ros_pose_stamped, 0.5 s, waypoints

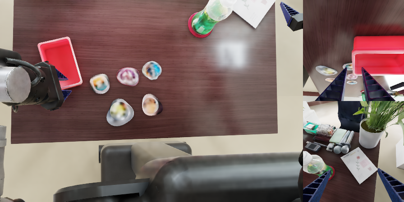R 442 -305 261, 79 24 -57, 30 -96 1, 103. L 236 311 68, 9 -33 -94, 96 27 0, 34. Camera 143 212 865, 6 -18 -98, -2 -98 18
right_pose: {position: {x: 0.4423, y: -0.3055, z: 0.2615}, orientation: {x: -0.874, y: -0.134, z: -0.461, w: 0.067}}
right_gripper: {position: 0.1034}
left_pose: {position: {x: 0.2363, y: 0.3113, z: 0.0680}, orientation: {x: 0.596, y: 0.784, z: -0.105, w: 0.136}}
left_gripper: {position: 0.0344}

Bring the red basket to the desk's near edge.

left_pose: {position: {x: 0.2364, y: 0.3114, z: 0.0384}, orientation: {x: 0.596, y: 0.784, z: -0.106, w: 0.136}}
left_gripper: {position: 0.0336}
